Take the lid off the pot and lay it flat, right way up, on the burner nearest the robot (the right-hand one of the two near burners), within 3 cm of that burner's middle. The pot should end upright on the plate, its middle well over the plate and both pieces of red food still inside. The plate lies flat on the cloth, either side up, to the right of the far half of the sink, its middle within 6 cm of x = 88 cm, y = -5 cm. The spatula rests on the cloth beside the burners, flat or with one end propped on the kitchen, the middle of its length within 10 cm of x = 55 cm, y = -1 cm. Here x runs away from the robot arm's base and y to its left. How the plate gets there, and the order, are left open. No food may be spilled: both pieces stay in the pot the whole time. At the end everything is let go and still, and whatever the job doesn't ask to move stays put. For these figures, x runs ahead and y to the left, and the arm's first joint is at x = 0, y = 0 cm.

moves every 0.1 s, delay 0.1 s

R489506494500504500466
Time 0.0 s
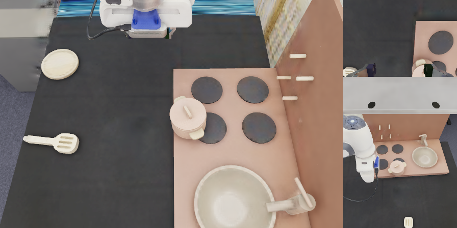C563 R484622363498600500400498500080e477519470

R478513488500508500466
R463521479500515500480
R452528471499521500500
R442533462499529500500
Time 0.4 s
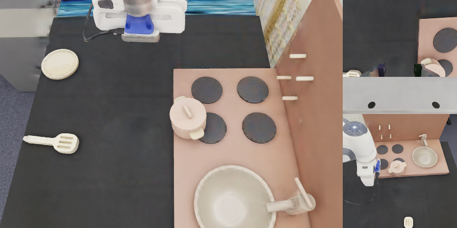C563 R476626361499600500401499511047e476520465

R437537457500534500500
R434540453500540500500
R433541451500544500500
R433542449500548499500
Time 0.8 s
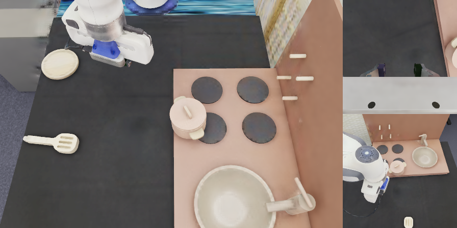C563 R457637351498600501411498546047e473524451

R433542449499550499500
R433542448499551499500
R432542448499551500500
R432542448499549500500
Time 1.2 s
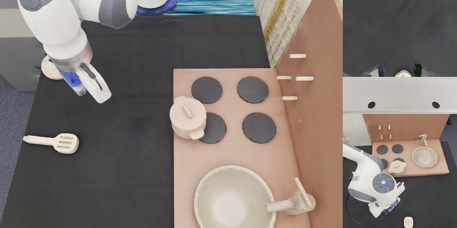C563 R440647342500600501439499579047e470531436

R431543448499548500500
R432545448499545500500
R432546449500542500500
R438549453500536499500
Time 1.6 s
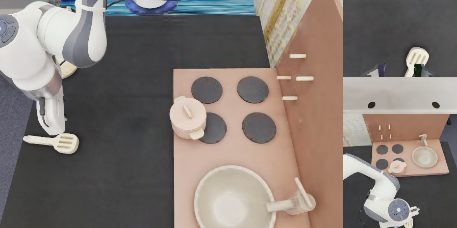C563 R420659331499600500482500598047e464544420

R445551457501531499500
R461552466501521499500
R475551474501513499500
R488531482500505499500
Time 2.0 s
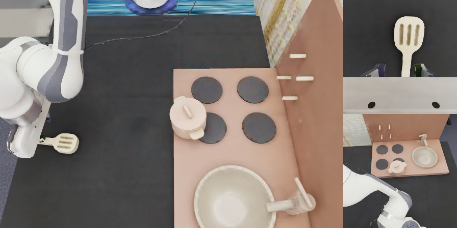C563 R405674322499600501510499600047e458559409

R495510487500500499500
R498496489
R498491491
R499492494
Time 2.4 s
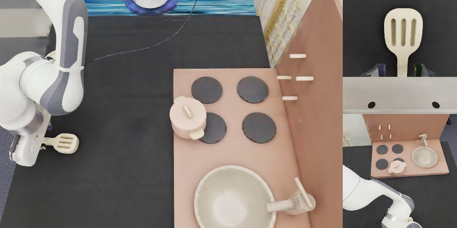C563 R404680319498600501511499599047e457566405

R499494497
R499495498
R499495498
R499496498
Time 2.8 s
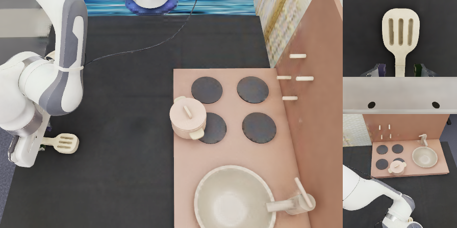C563 R404679319498600501511499599047e457566405

R499497498
R499498499
hold
hold
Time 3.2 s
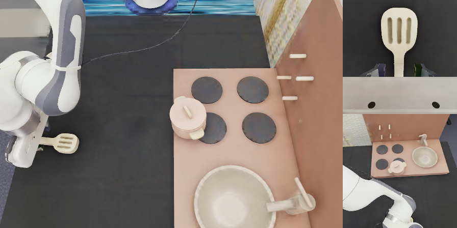C563 R403678318499600501511499599047e456566405

hold
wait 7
R500510500
R501520500
R500525500
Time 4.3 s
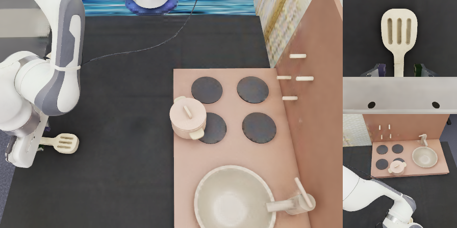C563 R404679319500600501511499599047e456567405

R499527499
R497521497
R496514495
R496507494
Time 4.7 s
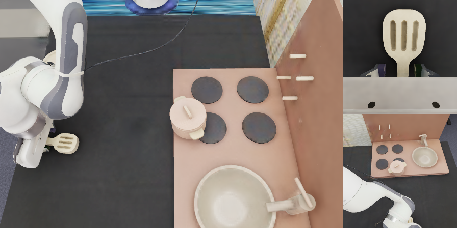C563 R404685320501600503511497599047e455570404

R496503494
R497502494497500501460
R497502494498500501460
R498503496498500501468
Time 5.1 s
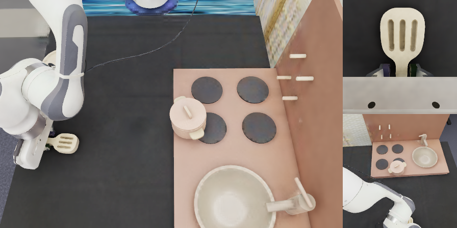C563 R404685319501600501511498599018e455570404

R498503498499500501482
R499503499499500501482
R500503499500500500482
R500503500
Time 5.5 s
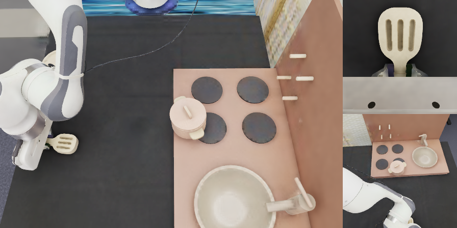C563 R403685319500600500511500599018e455571404

R500503500
R500503501
R500503501
R500503501
R500503501
R500503501
R500503501
R501493501
R501482501
R513472505
R525462510
R546460519
R563462529
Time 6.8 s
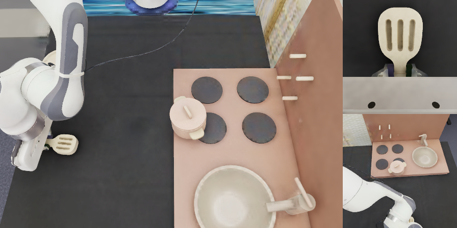C563 R407682317500600499510501600018e458567405

R576470538
R581477544
R582482548502502501490
R580484550502503501490
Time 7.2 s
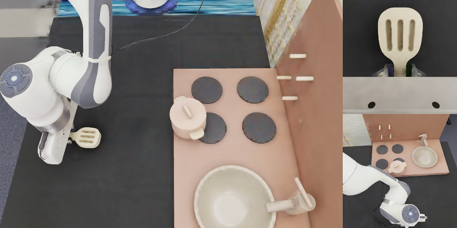C563 R426678321501600499509500600018e466558408

R577484550501503501490
R575484550501503501490
R571486548
R567488546
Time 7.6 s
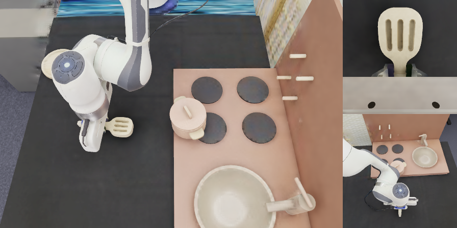C563 R449678330500600500509500600018e476551412

R556494541
R547499537
R529505529
R515509523
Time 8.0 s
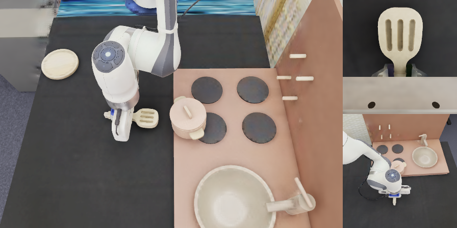C563 R466681337500600500509500600018e483547416

R505507517
R501507513
R500505510
R501503509
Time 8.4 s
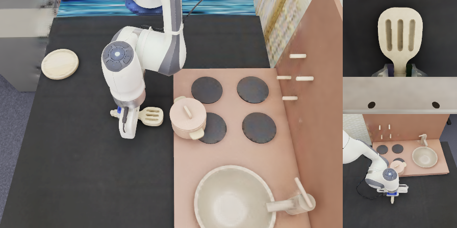C563 R469684340500600500510500600018e484548415

R501501507
R501500505
R501500504
R501500504
R501500504
R501500504
R501500504
R501500504
R501500505
R501500505
R501498505500501500521
R501496505500501500521
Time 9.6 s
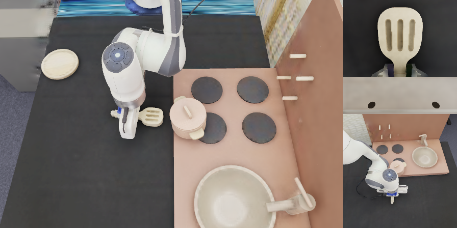C563 R468685340500600500510500599021e484548415

R499484506500501500517
R497472508
R481464519500498499490
R466459532499494499490
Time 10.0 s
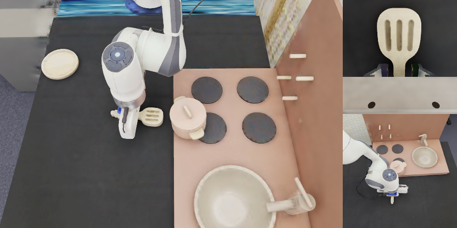C563 R468683340500600499511501599034e483547416

R447464549499487498494
R436470560498481498500
R431477565496476498500
R433482567494473497500
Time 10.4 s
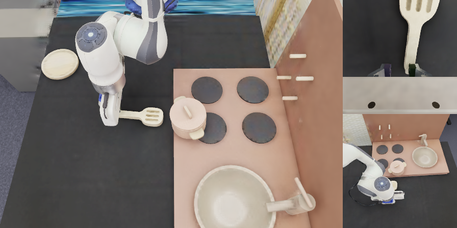C563 R449677351501600497497503600029e474540422

R437485566493470496500
R439486564493468496500
R440486562492466496500
R440486560492465496500
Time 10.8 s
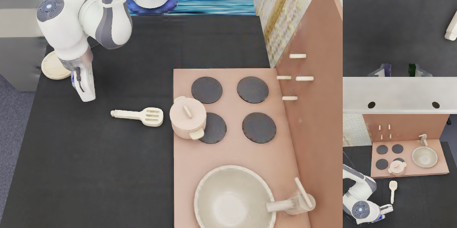C563 R430677366506600493472509596029e461536429

R440486559492466496500
R441487558492466497500
R442489557493468496500
R444490556493470496500
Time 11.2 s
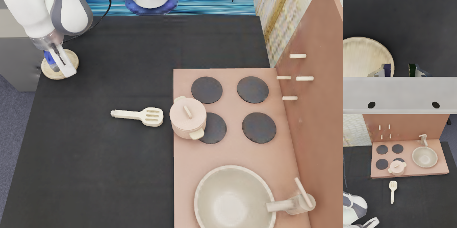C563 R409676383512599488443517581029e448535438

R447495550494474496500
R449500544495477496500
R463514530496484496500
R476529519498489497500
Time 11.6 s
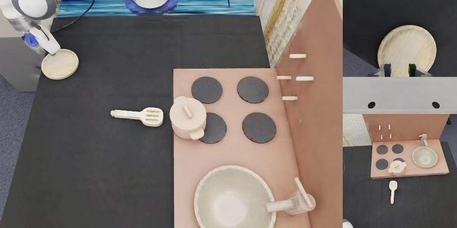C563 R389676400518597485426523563029e438536446

R488525507500495499500
R495516498501499501500
R498505494
R499498494
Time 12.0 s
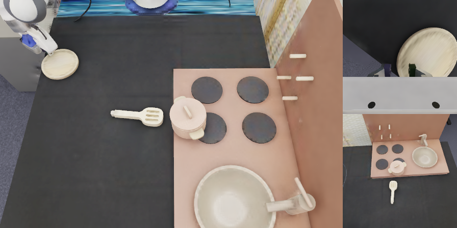C563 R386683403519597486424523561029e432540446

R500495496
R500496497
R501496498
R501496499
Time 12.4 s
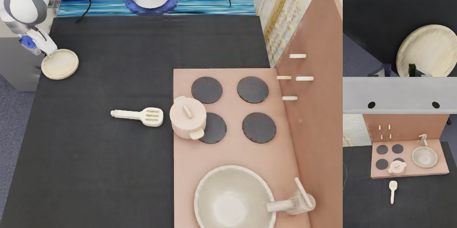C563 R386683402518597485424523561029e432540445

R501496499
R501496500
R500496502
R500497503
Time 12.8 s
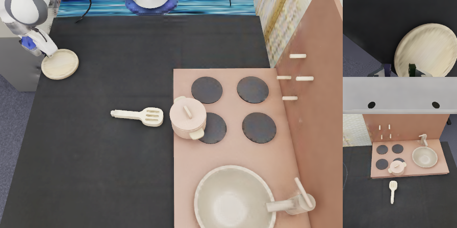C563 R386683401518597486424523561029e433540445

R499497503
R500497502
R502498502
R503499501
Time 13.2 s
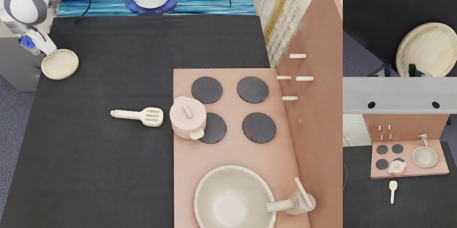C563 R385682402517598486424522561029e433540445

R503500501
R503500502
R503500502
R502499501
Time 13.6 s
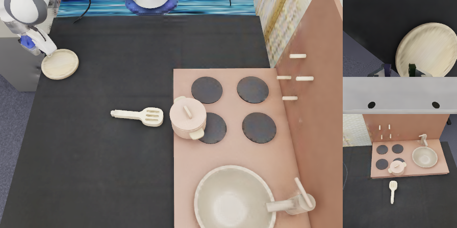C563 R386682402517598486424522561029e433540445

hold
hold
hold
R499504500
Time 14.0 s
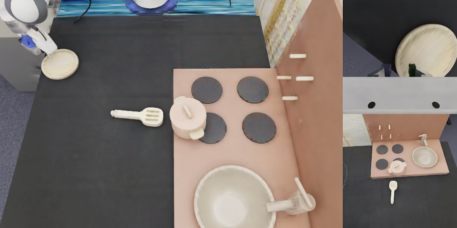C563 R386682402517598486424522561029e433539445

R499509499
R498512499
R498514499
R498515499
R497515498
R497514498
R497512498
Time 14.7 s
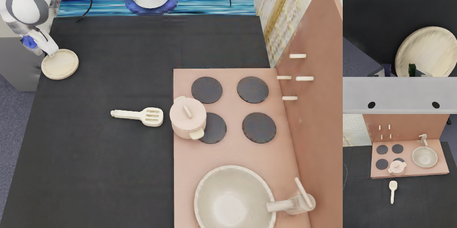C563 R387684403518597486424523561029e433540444

R496511498
R496510497
R496510497
R496510497
R496510497
R496509497
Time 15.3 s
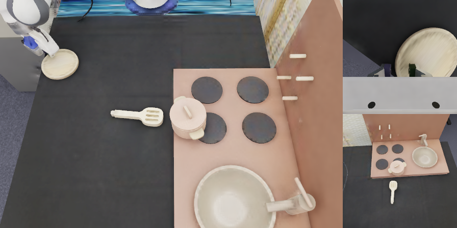C563 R387685403518597487425522562029e432541444

R496507496
R496504496
R496502497
R497502498
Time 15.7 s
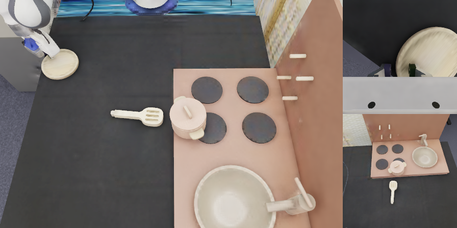C563 R387686402517598486424522561029e431541443

R498502499
R498502500
R499502500
R499502500501500500471
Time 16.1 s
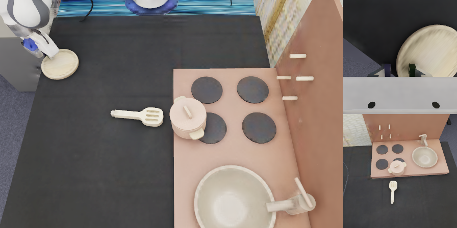C563 R386686402517597486424522561029e431542444

R500502500501500500471
R499504504501501500485
R500503507502501499493
R500502506502501499493
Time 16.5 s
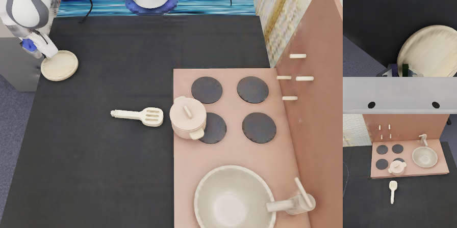C563 R386685401517597485424523560007e431541444

R500502506502501499493
R500502506
R500502506
R500502506
R500502506
R500502506
R500502506
R500502506
R500502506
R501492506
R501482505
R508474493
R515466481502502499493
R527465462501503499493
R536467449501504500493
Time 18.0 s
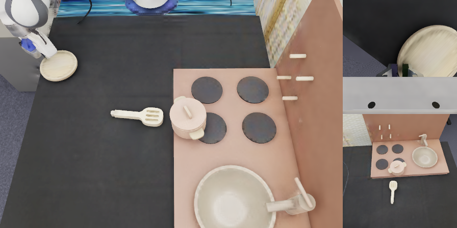C563 R387683398517597485425523562007e433541443

R543474440502506499493
R546480436502507499493
R545485434501509499493
R542488434501510500493
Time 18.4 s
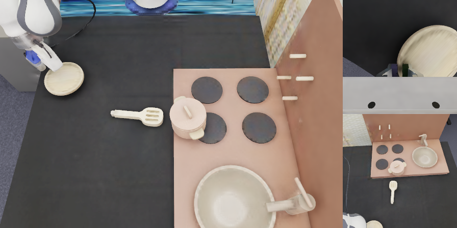C563 R400678378517597484429523566007e441539437

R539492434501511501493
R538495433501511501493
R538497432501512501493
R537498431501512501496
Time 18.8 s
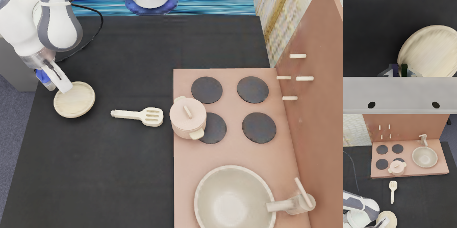C563 R413676358516597482436524573000e447541429

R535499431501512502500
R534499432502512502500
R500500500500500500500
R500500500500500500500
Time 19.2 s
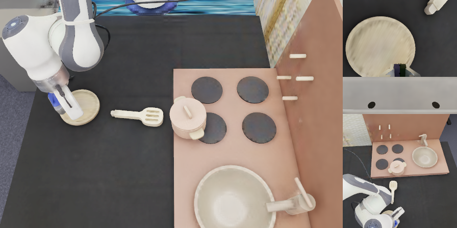C563 R425677339515597480444524579000e451545422

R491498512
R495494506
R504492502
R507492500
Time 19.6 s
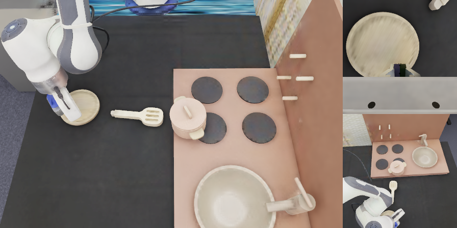C563 R421678342515597481444524579000e451546422

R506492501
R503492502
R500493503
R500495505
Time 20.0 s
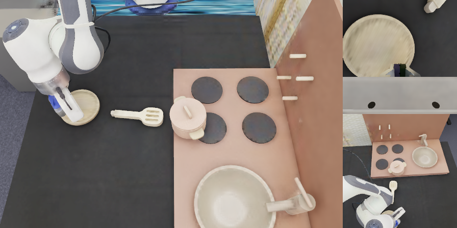C563 R422677341515597480443525579000e451546422

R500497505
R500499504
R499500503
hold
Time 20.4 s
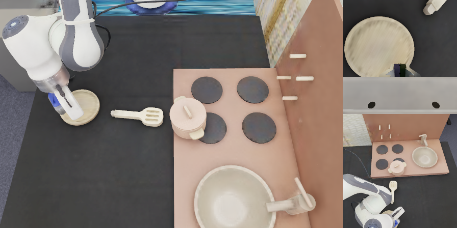C563 R423676342515597480443525579000e451545423

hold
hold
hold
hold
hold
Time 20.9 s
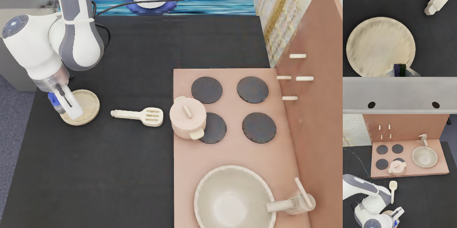C563 R422676343515597480444525579000e451545423

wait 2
R493500510500495500528
R485499521501489501528
R476500536501480501519
R470500547502474501500
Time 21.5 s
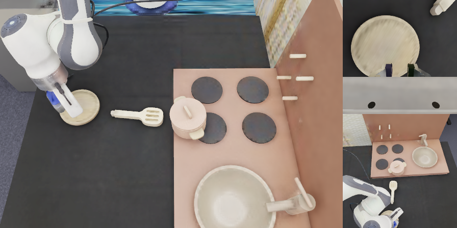C563 R419677346514597482437523574027e449544424

R474508544502477500500
R480516536501482499500
R492512520500490499500
R501506507499496498500
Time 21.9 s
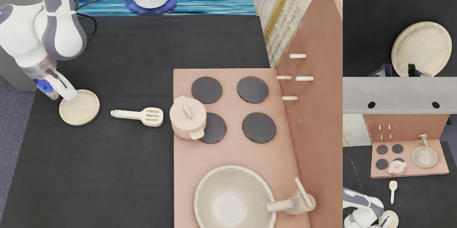C563 R410679358515598486425521563027e445544428

R505503498
R506502495
R504502496
R503502497
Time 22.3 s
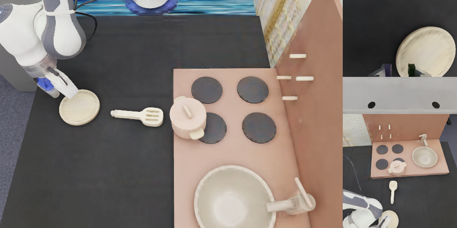C563 R410680359516598487424521561027e444544428

R502502497
R502502498
R501502498
R500502499
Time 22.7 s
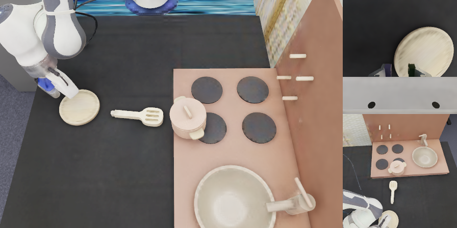C563 R411680359517598486423522560027e444544428

R500502499
R500502499
R500502498
R500501498
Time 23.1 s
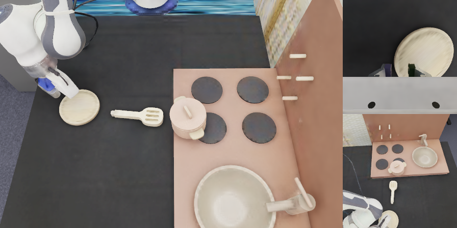C563 R411680359518597486424522560027e444544428

R499500498
R499500498
R499500498
R499500498
R499500498
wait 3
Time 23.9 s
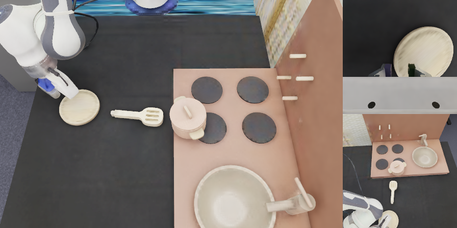C563 R411680359518597486424523561027e443544428

R498508498
R496515497501501501500
R496517497
R497516498
R498512499
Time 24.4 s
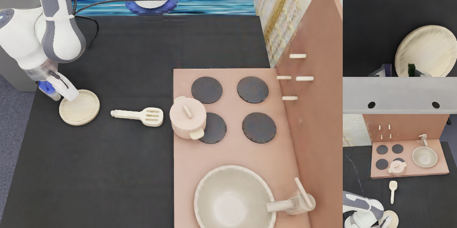C563 R410684358517597486424522561027e442546426

R499508499
R500504499
R500502500
R500502500
